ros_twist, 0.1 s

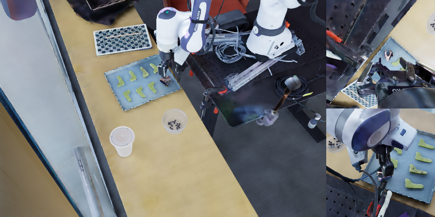R 444 -76 92, -1 0 -100, 74 67 -1, 68. Camera 849 869 1241, -22 -54 -82, -93 38 0

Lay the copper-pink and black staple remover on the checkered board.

twist: {linear: {x: -0.004, y: -0.002, z: -0.128}, angular: {x: 0.00, y: 0.00, z: 0.00}}
gripper: {position: 0.068}
